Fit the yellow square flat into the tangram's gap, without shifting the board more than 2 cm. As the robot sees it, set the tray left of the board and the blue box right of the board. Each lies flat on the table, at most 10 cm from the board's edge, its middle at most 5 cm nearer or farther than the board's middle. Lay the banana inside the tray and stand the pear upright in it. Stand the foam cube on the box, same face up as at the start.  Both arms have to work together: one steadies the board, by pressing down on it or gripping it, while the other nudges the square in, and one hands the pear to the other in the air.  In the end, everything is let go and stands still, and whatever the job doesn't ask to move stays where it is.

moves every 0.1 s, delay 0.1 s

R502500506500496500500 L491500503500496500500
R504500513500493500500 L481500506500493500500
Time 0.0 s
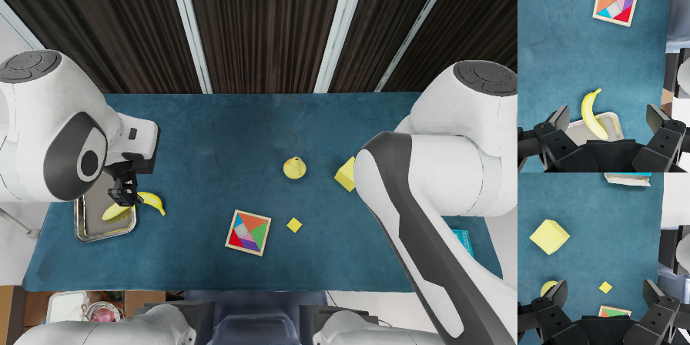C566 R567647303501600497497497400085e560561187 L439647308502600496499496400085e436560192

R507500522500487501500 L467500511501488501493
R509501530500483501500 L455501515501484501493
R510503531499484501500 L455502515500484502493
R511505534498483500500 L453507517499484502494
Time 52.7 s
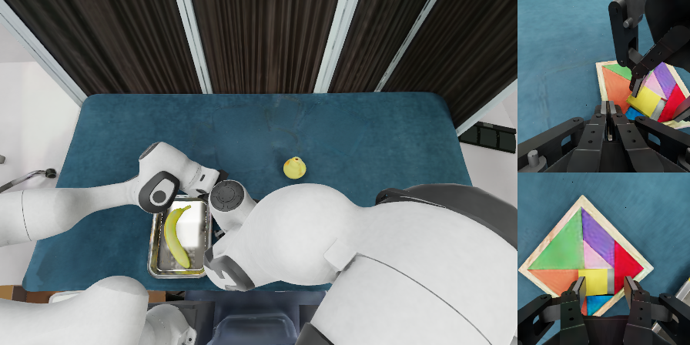C566 R487717296500600501414501449044e533562248 L490717311569566470461499408001e363628262

R502496505 L500504501
R502496501 L500504501
R502496499 L500504501
R502496498498499500460 L500504501
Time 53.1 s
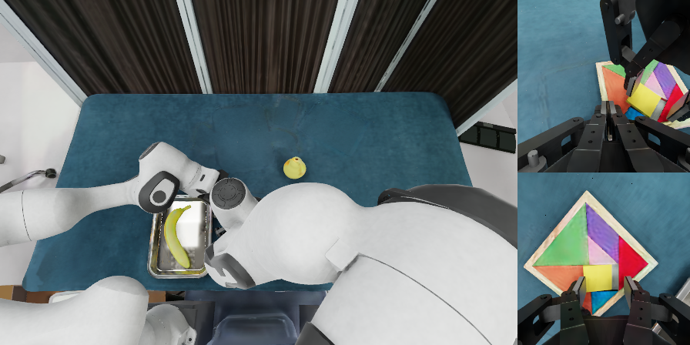C566 R488716297500600502413501450044e533562248 L490717311569566470461499408001e363628262

R502496498498499500460 L500504501
R502497498497499500460 L500504501
R503497498497499500472 L500504501
R503497498497499500486 L500504501
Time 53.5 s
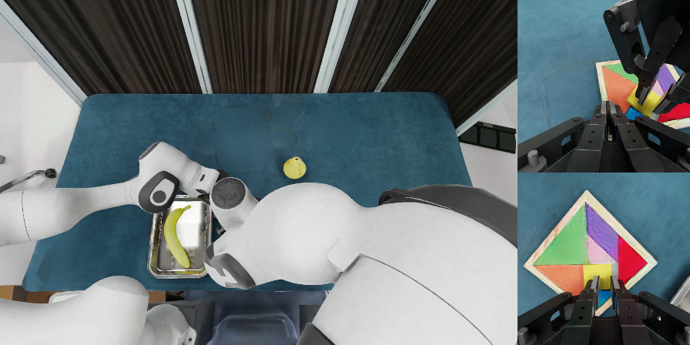C566 R488716297500600502413501450009e533562248 L490717311569566471461499408001e363628262

R502497499 L500504501
R501498500 L500504501
L500504501
L500504501
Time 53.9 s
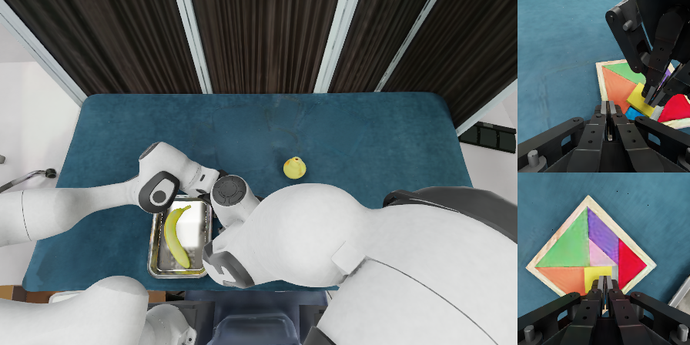C566 R488715297500600500414500450002e534562247 L490717311569566471461499408001e363628262

L500504501
L500504501
L500504501
L500504501
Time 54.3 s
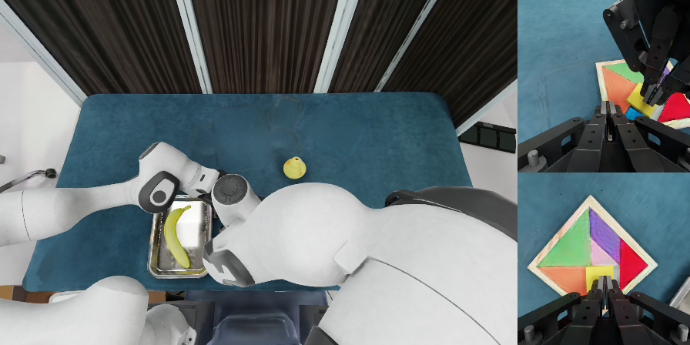C566 R489715297500600500414500450002e534562247 L490717311569566471461499408001e363628262

R498504499 L500504501
R498507499 L500504501
R498507499 L500504501
R499509500 L500504501
R500512501 L500504501
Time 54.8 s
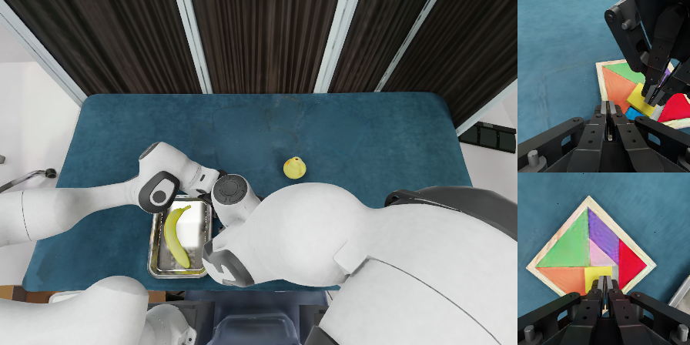C566 R488715297500600499414499450002e534562247 L490717311569566471461499408001e363628262

R500514501 L500504501
R499515502 L500504501
R498513503 L500504501
R497511503 L500504501
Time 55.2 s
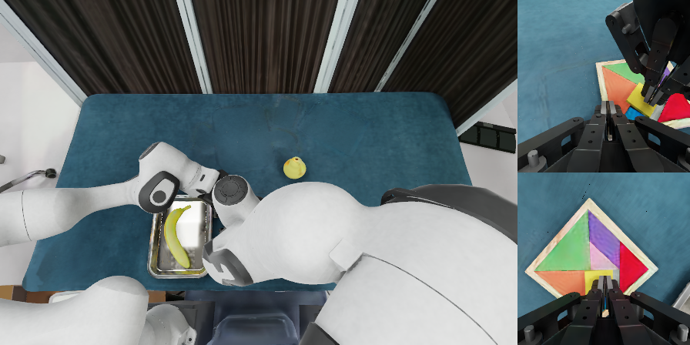C566 R489716296500600498414499450002e533562248 L490717311569566471461499408001e363628262

R497509504 L500504501
R497508504 L500504501
R497508504 L500504501
R497508504 L500504501
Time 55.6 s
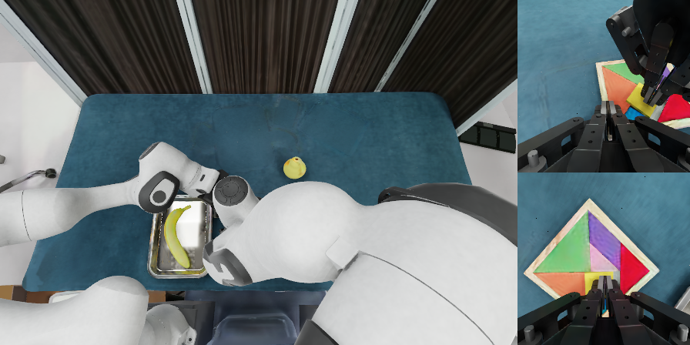C566 R489717296500600498414499450002e533562248 L490717311569566471461499408001e363628262

R497508504 L500504501
R498507503 L500504501
R499507502 L500504501
R499507502 L500504501
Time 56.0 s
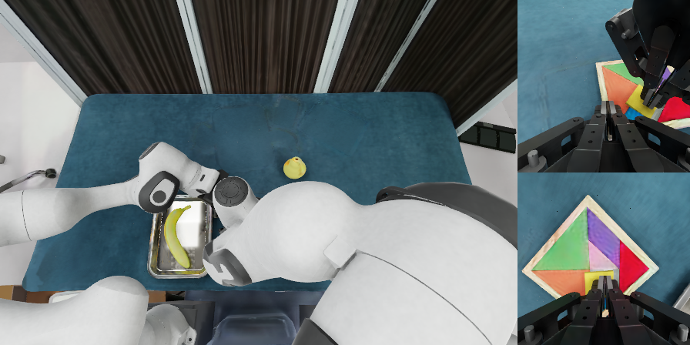C566 R488717297499600499414499450002e533563248 L490717311569566471461499408001e364628262

R499507502 L500504501
R499507502 L500504501
R499507502 L500504501
R499507502 L500504501
R499507502 L500504501
R499507502 L500504501
R499507502 L500504501
R499499502 L500504501
R499491502 L500504501
R499491502 L500504501
R499491502 L500504501
R506491505 L500504501
R513492507 L500504501
R520493510 L500504501
R525493511 L500504501
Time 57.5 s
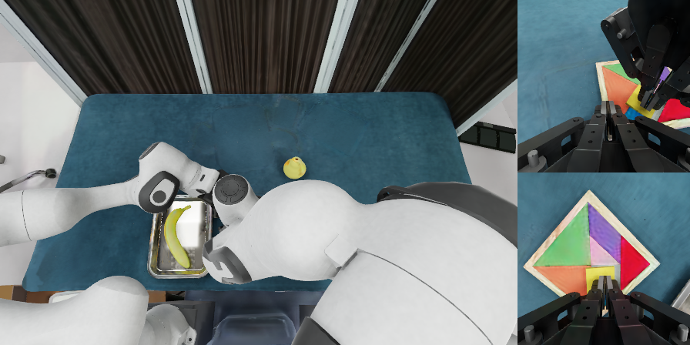C566 R489717298499600500413499450002e533563249 L490717311569566471461499408001e364628262

R526492510 L500504501
R527493509 L500504501
R521493503 L500504501
R514493498 L500504501
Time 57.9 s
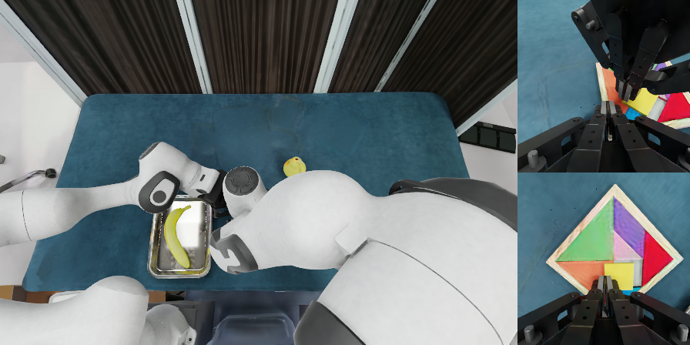C566 R494716303499600500413500450002e535563250 L490717311569566471461499408001e364628262

R509495494 L500504501
R507497493 L500504501
R507498493 L500504501
R507500493 L500504501
R507502493 L500504501
R506504493 L500504501
R506504493 L500504501
R506504493 L500504501
R506504493 L500504501
